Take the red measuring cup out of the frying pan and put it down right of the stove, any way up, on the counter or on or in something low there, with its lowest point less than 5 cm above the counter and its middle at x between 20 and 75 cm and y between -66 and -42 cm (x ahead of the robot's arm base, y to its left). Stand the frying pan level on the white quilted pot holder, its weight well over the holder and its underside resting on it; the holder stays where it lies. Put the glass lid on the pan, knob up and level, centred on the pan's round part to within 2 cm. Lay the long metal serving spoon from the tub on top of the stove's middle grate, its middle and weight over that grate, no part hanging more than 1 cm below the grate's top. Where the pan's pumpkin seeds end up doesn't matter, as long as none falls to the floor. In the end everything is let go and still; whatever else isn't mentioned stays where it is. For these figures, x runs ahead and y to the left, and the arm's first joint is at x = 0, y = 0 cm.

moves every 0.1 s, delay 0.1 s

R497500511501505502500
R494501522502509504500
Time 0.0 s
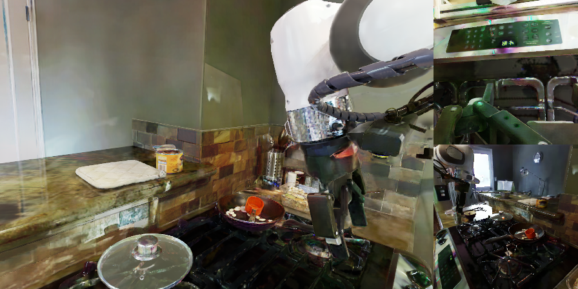C511 R556553340534594493433519428088e635456292

R491502536504515506500
R489502545505519507500
R490501542505517505500
R488500544505518505500
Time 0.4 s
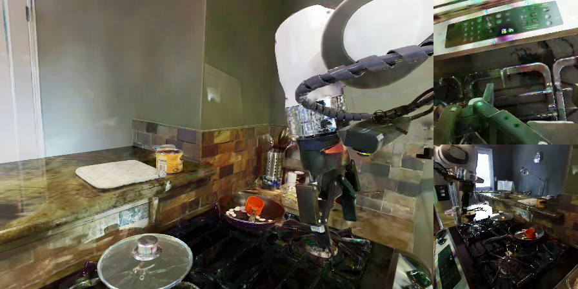C511 R554554349526596491422516439088e633456293

R486499546506519505500
R486499543506517505500
R486499545507518505500
R486499548507519504500
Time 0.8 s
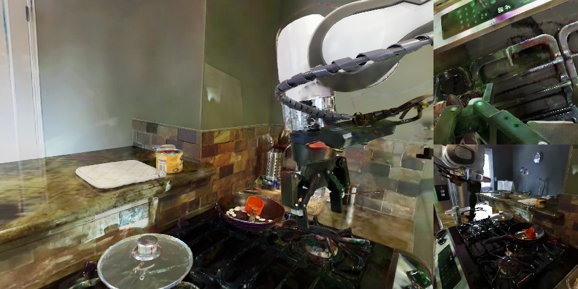C511 R551555361519598492412513454088e629454295

R487499544507517504500
R487499546507518504495
R486500548507519504495
R488499545507517503495
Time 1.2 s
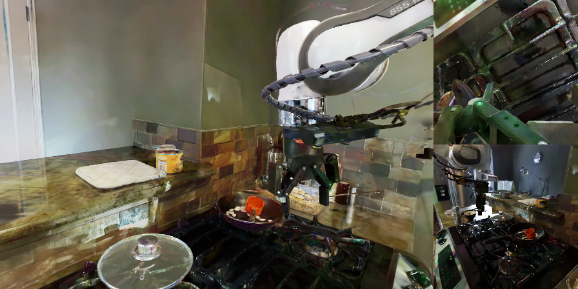C511 R548555373512599496405511472083e625454299

R487499547507518502500
R486499549508519502500
R487499546507517502500
R487500548508518502500
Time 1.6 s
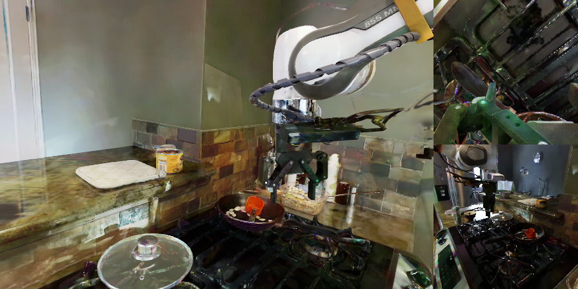C511 R545556385509600502401509489083e620453303

R486500550509518502500
R487500546508517502500
R487500547508518501500
R486501549509519501500
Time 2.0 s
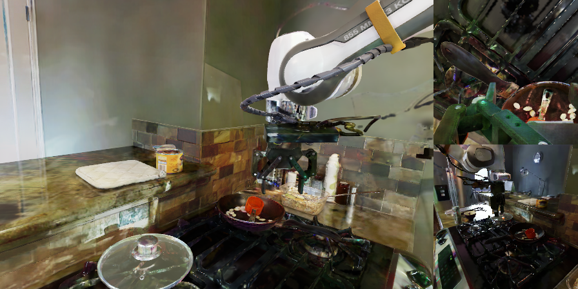C511 R542556398507599508400507507083e616453309

R486500546508517501500
R485501548508517501495
R485501550509518500495
R486500548508517500495
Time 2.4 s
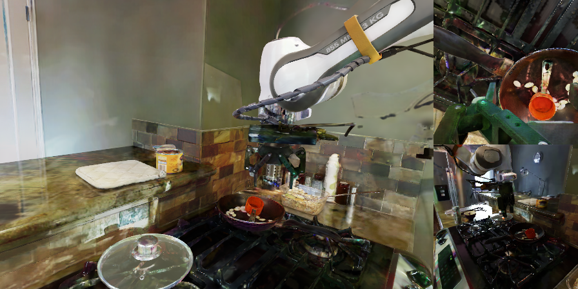C511 R540556410508598515403504524078e611453316

R485501546508516500500
R486501543507515499500
R487500539507514499500
R488500534506512499500
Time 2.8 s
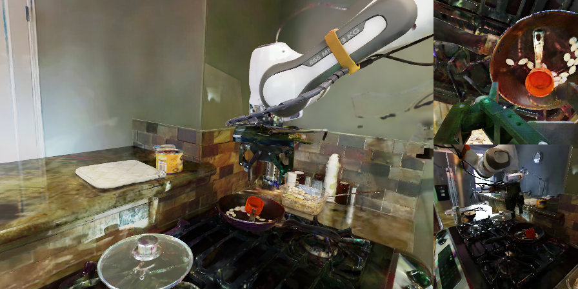C511 R537557421512597521408503539078e606455323

R490499527504509500500
R492499523504508500500
R494498520503507499500
R495498518503506499500
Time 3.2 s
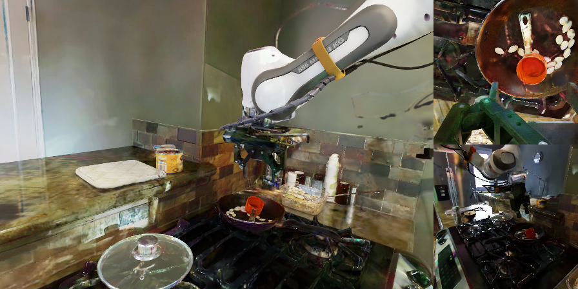C511 R535557427513596524411501546078e603456328

R496498517502506499500
R497498516502505499500
R498498515502505498500
R499498513502505498500
